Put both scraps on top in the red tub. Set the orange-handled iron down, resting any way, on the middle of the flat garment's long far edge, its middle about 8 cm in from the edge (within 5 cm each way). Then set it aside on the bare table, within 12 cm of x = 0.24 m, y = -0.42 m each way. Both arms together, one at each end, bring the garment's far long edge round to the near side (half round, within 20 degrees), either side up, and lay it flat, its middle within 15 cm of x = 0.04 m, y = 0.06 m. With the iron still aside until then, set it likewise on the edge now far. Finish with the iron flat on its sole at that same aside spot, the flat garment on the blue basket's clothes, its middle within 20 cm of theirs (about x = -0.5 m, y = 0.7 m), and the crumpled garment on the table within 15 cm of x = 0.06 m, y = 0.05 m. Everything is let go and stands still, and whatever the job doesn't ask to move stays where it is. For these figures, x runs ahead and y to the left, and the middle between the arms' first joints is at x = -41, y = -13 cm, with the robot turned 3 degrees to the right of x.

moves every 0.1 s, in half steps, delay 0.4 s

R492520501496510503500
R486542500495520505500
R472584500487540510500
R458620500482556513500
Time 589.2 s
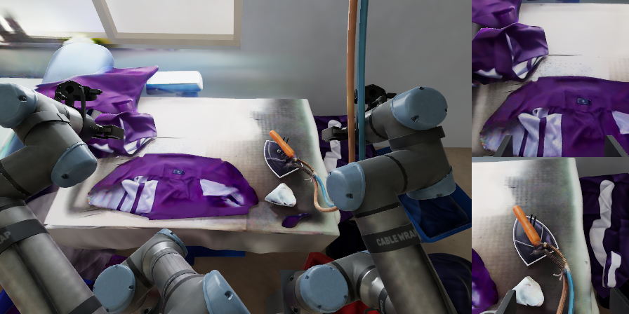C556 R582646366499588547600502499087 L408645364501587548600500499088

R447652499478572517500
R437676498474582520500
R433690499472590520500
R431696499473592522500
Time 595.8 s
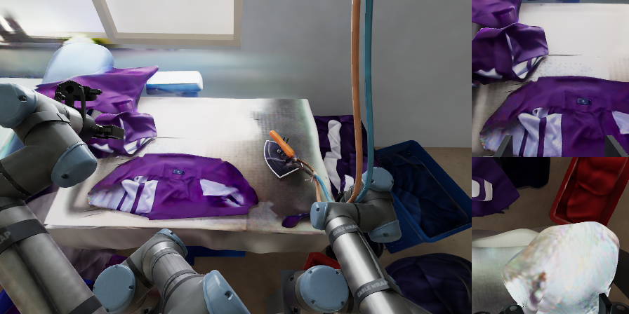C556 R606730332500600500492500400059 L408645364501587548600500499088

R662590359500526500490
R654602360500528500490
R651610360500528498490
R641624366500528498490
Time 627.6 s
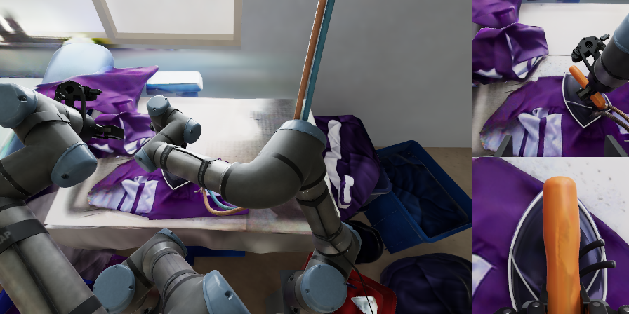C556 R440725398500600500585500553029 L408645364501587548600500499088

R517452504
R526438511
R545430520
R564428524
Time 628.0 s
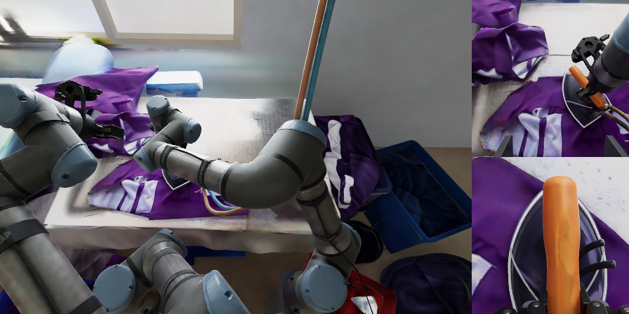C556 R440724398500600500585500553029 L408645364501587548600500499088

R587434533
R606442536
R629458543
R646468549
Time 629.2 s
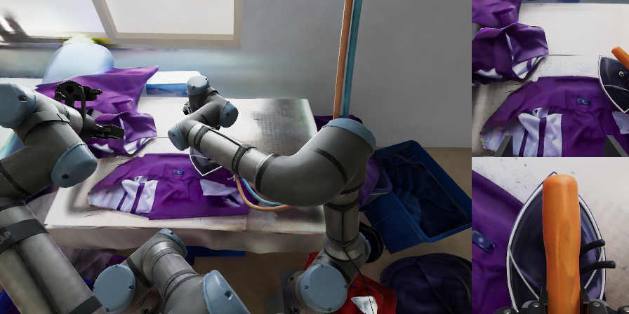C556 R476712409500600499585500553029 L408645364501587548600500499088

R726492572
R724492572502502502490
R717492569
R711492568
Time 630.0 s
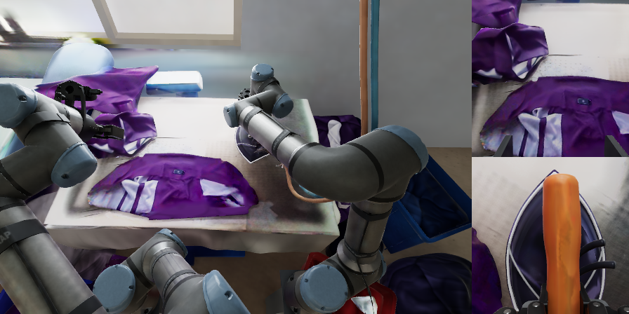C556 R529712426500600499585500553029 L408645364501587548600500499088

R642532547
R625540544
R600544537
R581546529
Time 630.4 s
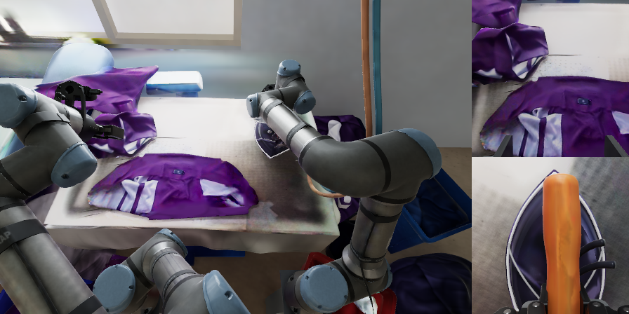C556 R554714434500600499585501552029 L408645364501587548600500499088

R558542522
R539538517
R522530511
R513522508
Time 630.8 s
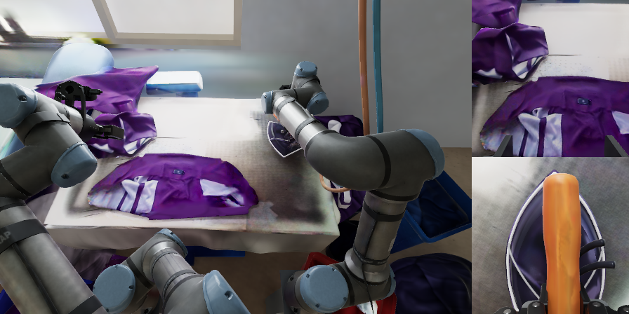C556 R567719438500600499585501552029 L408645364501587548600500499088

R507514505502502500533
R505506503502502500533
R502502502502502500533
R502500502500502500533
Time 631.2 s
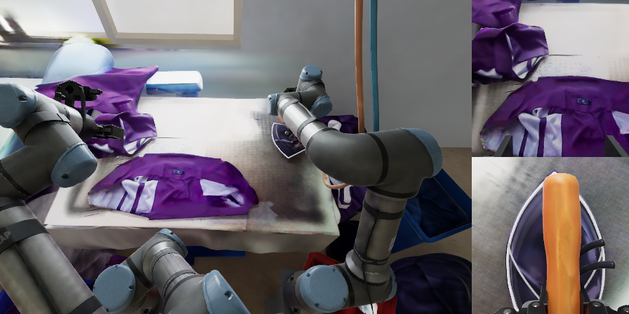C556 R573724440500600499585501552029 L408645364501587548600500499088

R502500502500502500532
R502500500500502500515
hold
hold
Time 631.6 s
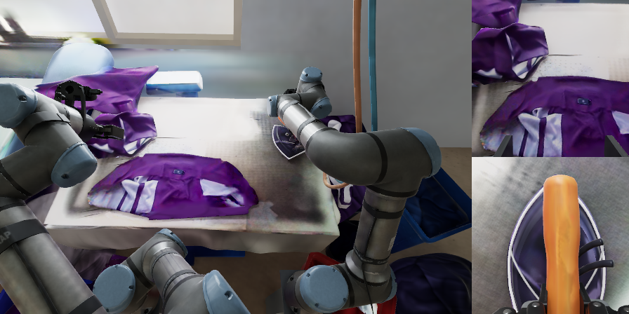C556 R573725440500600500585500552038 L408645364501587548600500499088

hold
hold
hold
hold
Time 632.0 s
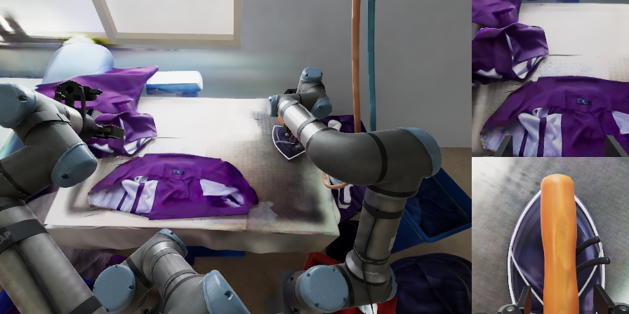C556 R573725441500600500586500551062 L408645364501587548600500499088

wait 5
R500476500500510500500 L488522498496512503500
R500452500500522500500 L475546495495524507500
R495414493500544500500 L452592488487548512493
R490380487500562500500 L433630483484568516493
R462390447500580500500 L414664479479584521489
R437408410500594500500 L404684475477596523489
R414440372500602500500 L397698472475604526488
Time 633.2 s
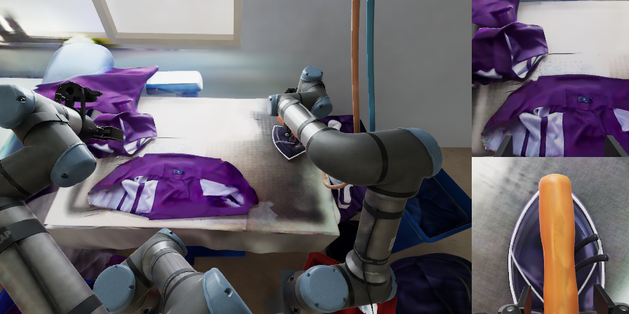C556 R573723440500600500588500548062 L407647364502588547600501494088

R398470346500608500500 L393704470474606528491
R388494332500612500500 L391706470474608528488
R383508324502616500500 L391708468474610528490
R382522318502616500500 L389708469474610528488
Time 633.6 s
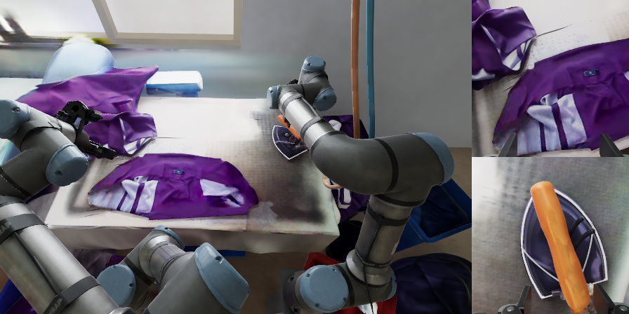C556 R570711435500600500598500519062 L397664362508592538593507463079

R382532316502614500500 L389708469472610528490
R382542316500608500500 L391706470474608528489
R382548316500604500500 L393702470474606528491
R382556318500598500500 L408674474477592523491
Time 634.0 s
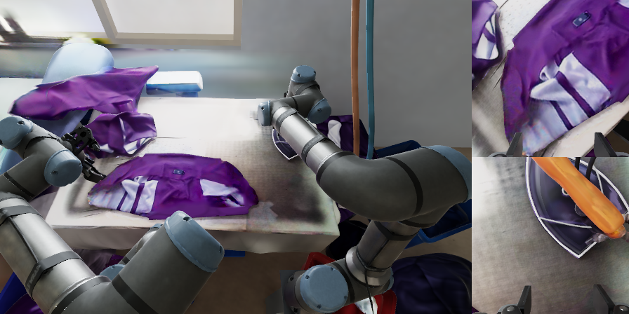C556 R555709413500600500595500468062 L383692359511597522561511422069

R382560318500594500500 L422648478480578519493
R385564320500594500495 L447602485485554512500
R385566320500598500495 L468564490491534507500
R387566324500598500493 L483536494495518505500
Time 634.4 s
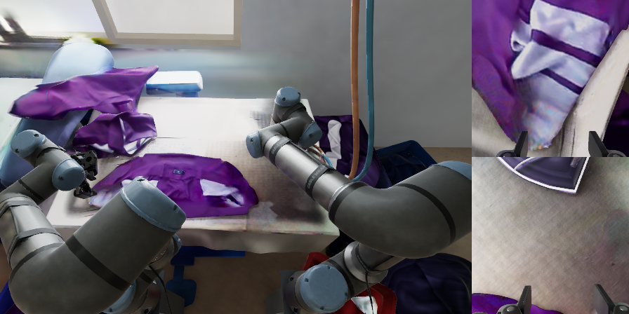C556 R542713394500600500575500434062 L371713356506599509526507404061

R390564327500598500490 L492518497496510503500
R405556351500586500495 L498510498
R420548374500572500500 L500504498
R446532413500550500500
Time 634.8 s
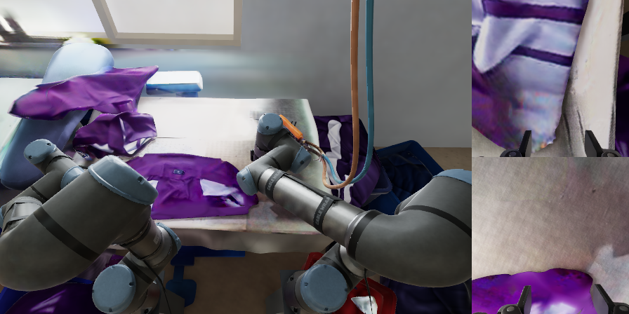C556 R528721373501600500543500410061 L364727354501600501500501400055

R466520446500532502500
R482510470500518502500
R492504485500508502500
R495502493
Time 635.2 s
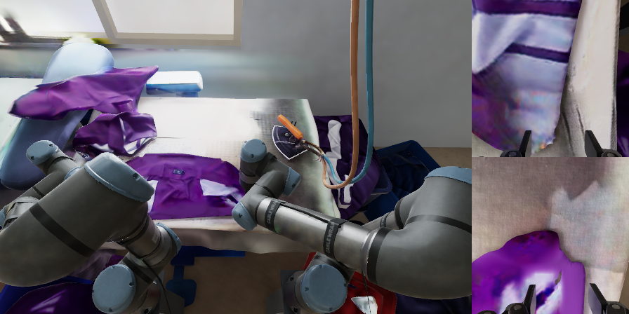C556 R516727354501600500508500400053 L363729354500600500497500400055

R497500496
hold
hold
hold
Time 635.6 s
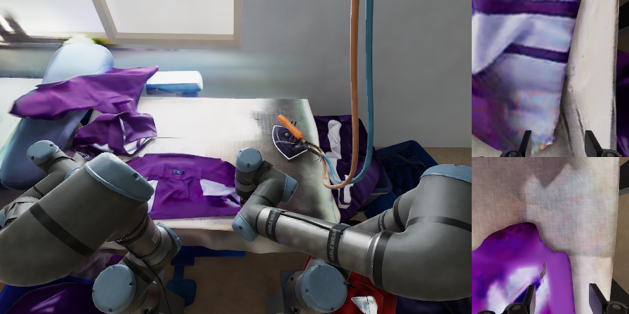C556 R513729349500600500498500400054 L363729354500600500496500400055

hold
R498522500500502498500 L495522505
R494544497 L491544509
R492570497 L487570512500502500500
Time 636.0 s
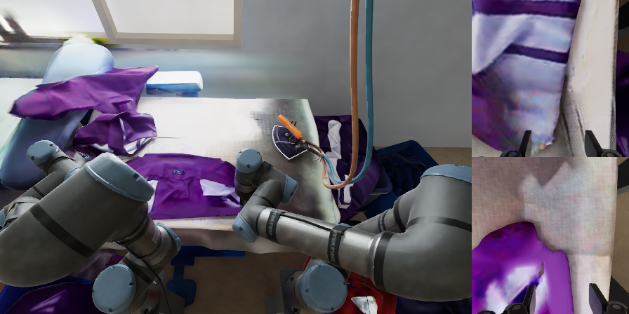C556 R513729349500600500497500400054 L363729354500600500496500400055

R491592495502504500500 L487592512
R494586497 L491588509
R495578497 L495578505
R498562498 L498562502
R500550500 L500550500
R502534500500500498460 L500534500500502500460
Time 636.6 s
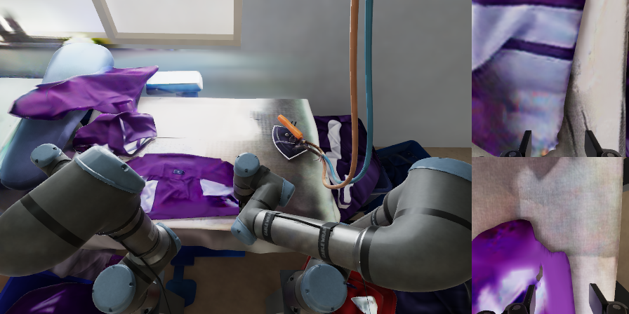C556 R512736348500600500496500400054 L362736355500600500496500400055

R502522500500500498460 L500522500500502500460
R502512500500500498460 L500514500500502500460
R502508500 L500508500
R500504500500500500460 L500504500500500500460
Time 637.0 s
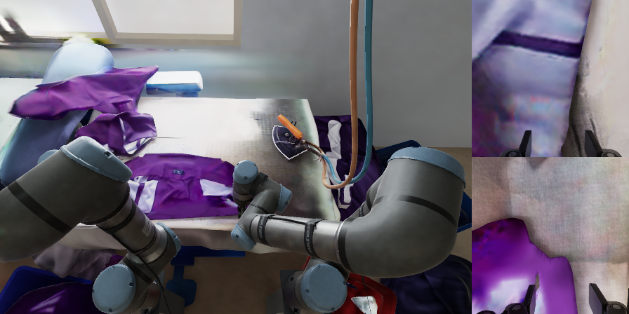C556 R511745348500600501495501400054 L361744355500600500496500400055

R500502500500500500470 L500502500500500500471
R500502500500500500485 L500502500500500500485
R500502500500500500485 L500500500500500500485
R502500500500500500488 L500500500500500500487
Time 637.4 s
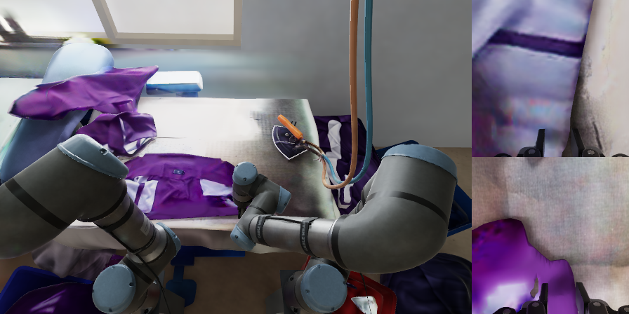C556 R511746348500600500495500400022 L361746355500600500495500400022

R502500500500500500489 L500500500500500500487
R502500500500500500489 L500498500500500500487
hold
hold
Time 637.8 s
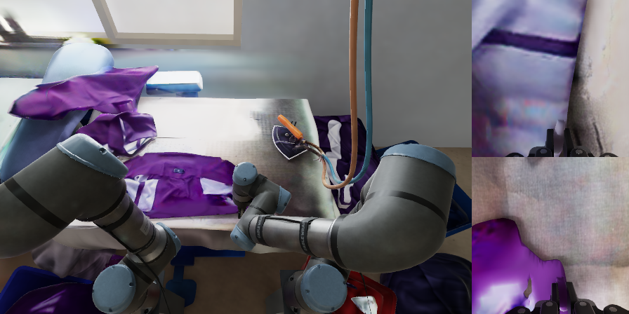C556 R511746348500600500495500400011 L361746355500600500495500400013

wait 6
R498476500 L502476500
R496452499 L504454499
R494404497 L506404497
R491362495 L507364495
R504322499500498500490 L518324485500498500490
R517294504500494500490 L529298476500494500490
R531276506500492500490 L540280468500492500490
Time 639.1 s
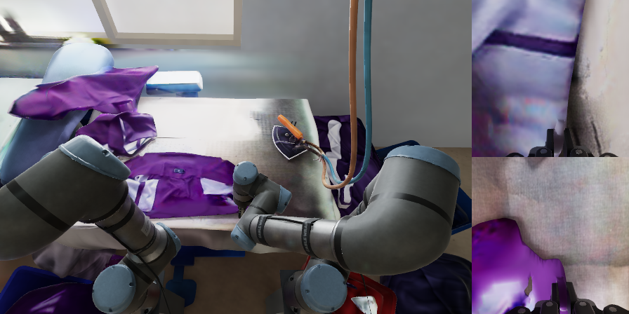C556 R512744348500600500495500400011 L361744355500600500495500400013

R541268506500490500490 L547272461500490500490
R547264506500490500490 L551268457500490500490
R551264503500490502490 L552266453500490500490
R551270501500490502490 L554276448500490500489
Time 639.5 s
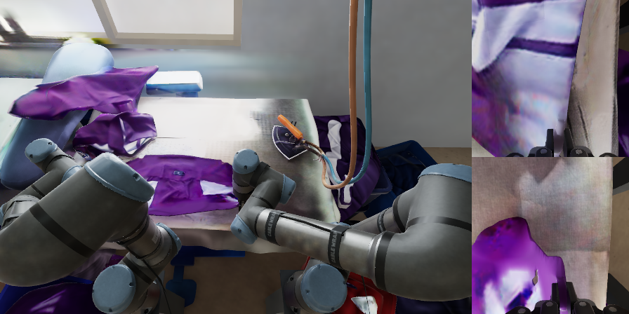C556 R512725348501600500496500400011 L363725354500600500496500400013

R550280499500490502490 L555284444500490500490
R550308495500490502490 L555312442500490500490
R550334493500490500490 L556338440500490500490
R548386528500490500491 L553390475500490500490
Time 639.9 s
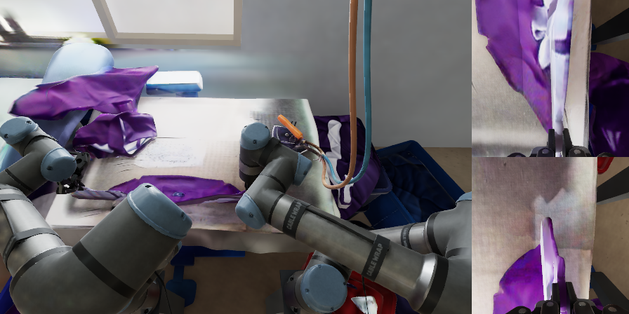C556 R518694349501600500501500400009 L369693349500600500500500400010

R543430563500490500491 L550436511500490500490
R539490620494490501491 L546498568494490499491
R535538665488490500491 L544544613488490498491
R531576698480490499491 L542584646477490497491
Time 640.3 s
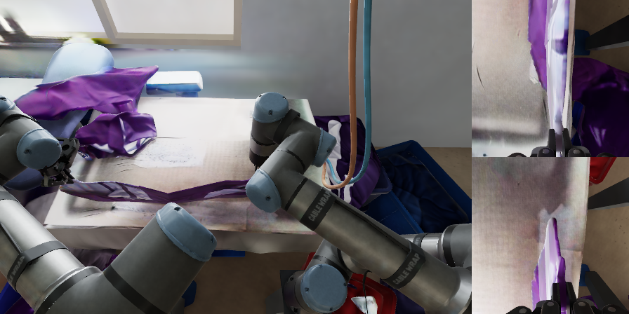C556 R524672349501600500505500400009 L375671343500600500504500400010

R532600718471490498491 L541610664469490496491
R521620715464492499491 L530632674463492497491
R512636706459494497491 L518650677457496496491
R502652692453498496491 L510668674451498495491
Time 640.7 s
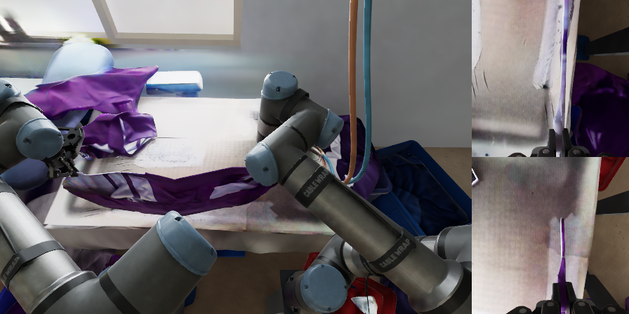C556 R528670360501600498508498400009 L380670349500600498508498400009

R496666676449498495491 L503682667447500495491
R492678663445500495491 L499696658445500493491
R488686651443500496491 L500706647443500494491
R490690635447500495491 L500712631445500493491
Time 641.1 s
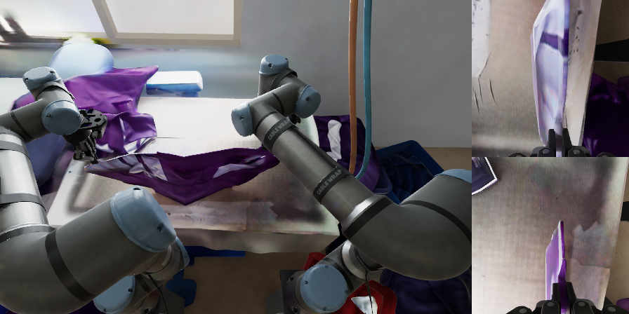C556 R531685389503598482512482402009 L383686372503598482511482402009

R492694622451500495491 L498712617449500495491
R493670594459500495491 L500686591459500495490
R492644572469500498491 L501658568467500496490
R492600545480500499536 L504610544477500497535
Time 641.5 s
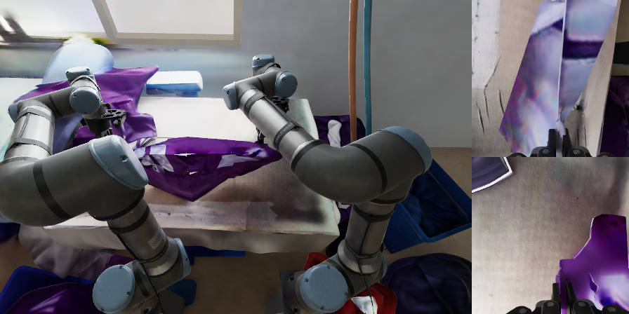C556 R530703406505593463511462408009 L383705389505593463511463408010

R496562529488500500536 L501570524486500498536
R496534515494500501536 L502540512492500499536
R495518509496500501536 L501520504496500499536
R497510505498500500531 L500512502498500500530
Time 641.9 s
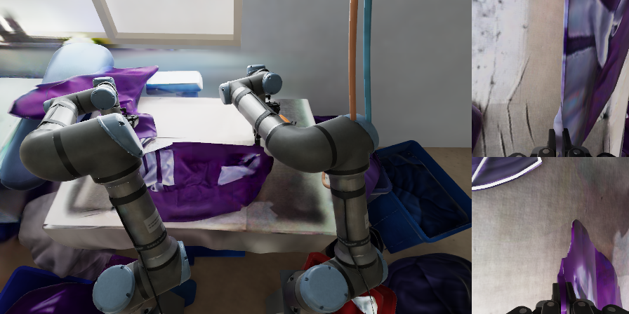C556 R529724418507584447510446416009 L382728401507585447510447416009

R496506503500500500515 L500506500498500500514
R498504502 L502504500
hold
hold
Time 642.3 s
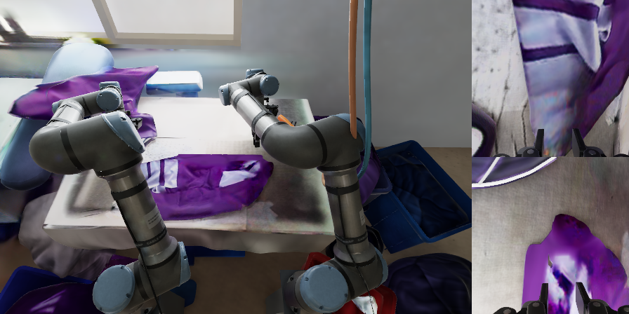C556 R529729420507582443510443419037 L382734404507582444510443418038

hold
hold
hold
hold
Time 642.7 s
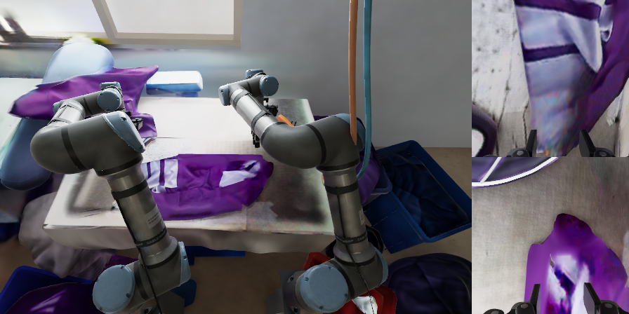C556 R529730421507582443510443419045 L382735404507582443510443419045

hold
hold
R500496500
hold
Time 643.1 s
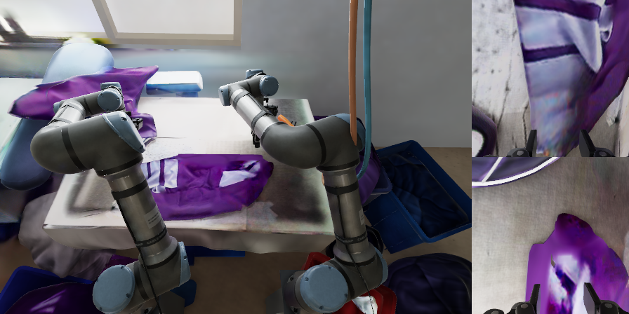C556 R529730421507582443510443419045 L382735404507582443510442419045

hold
R499474504 L498490500503512495500
R499450506 L498482502507522493500
R498404514 L497464505512546486500
R498366518 L497448508518568481500
R511352525501492504500 L497432510521588475500
R526348529503484506500 L498420512525602472500
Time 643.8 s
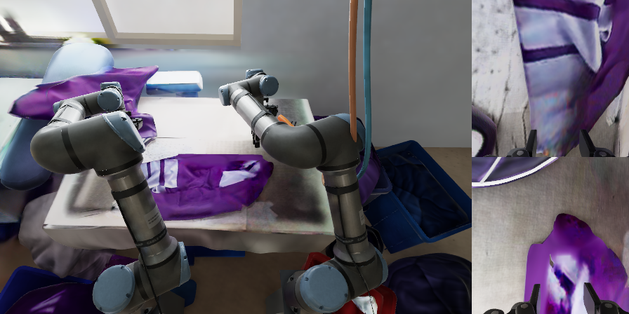C556 R529729421507582443510443419045 L382734404507582443509443418045

R545380532506456515500 L496418513526610470500
R559412532511430525500 L493420511528614468500
R573448532515406532505 L488434502530616468500
R583474533517392536505 L483446494530618468500
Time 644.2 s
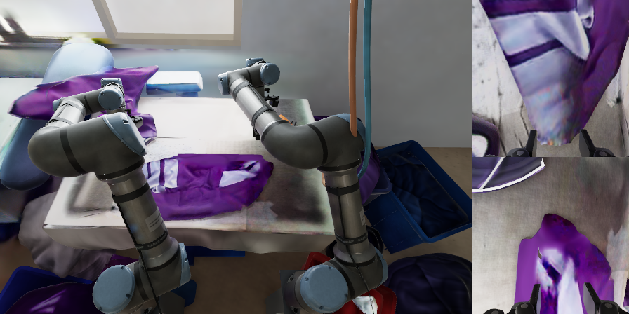C556 R529716423508582443511443419045 L382729404499586448484449416045

R592492536519386538508 L473470481530618468500
R596500535520382540508 L466488472530618468500
R598504537520380540507 L458508461530618468506
R600506537520380540505 L453524452530618468506
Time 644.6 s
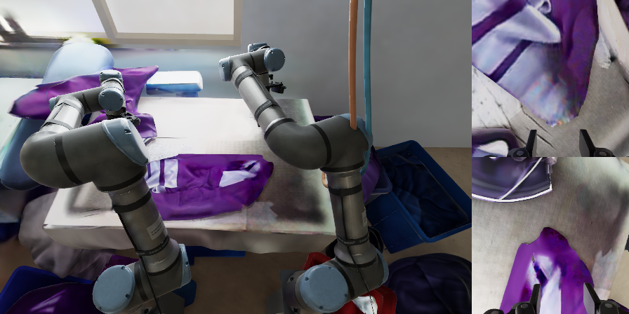C556 R535703426514585449536448422045 L382719406490592461441463428045

R600508537520380540506 L451532448530616468509
R600508535522380539500 L450538446528612470509
R600508535522380539506 L459534453525596474507
R598508535522378539505 L466530460521578479500
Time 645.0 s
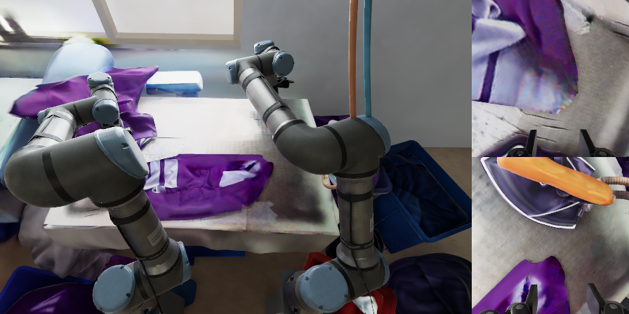C556 R546703431520592465576463446051 L378717403489597479409482463045

R595508533521382537505 L476520473514554486500
R591508532519386538500 L486512484509532491500
R578506528516402532500 L493508491505518495500
R566506523514418526500 L495504497502508498500
